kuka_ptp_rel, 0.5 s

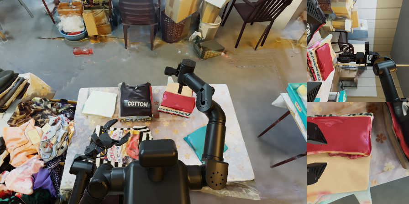R joints -112 -16 133 -52 -57 41 68, 627 -214 170, 2 0 -100, 95 -32 2, 40. L joints 44 30 27 -146 39 10 -36, 337 159 253, 68 -74 0, -74 -68 0, 108. Camera -132 26 1276, 52 -3 -86, -5 -100 1

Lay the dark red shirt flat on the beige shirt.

R: PTP_REL {A1 4.15, A2 0.17, A3 -0.16, A4 1.00, A5 -0.24, A6 -0.66, A7 -3.00}
R: GRIP(40.2)
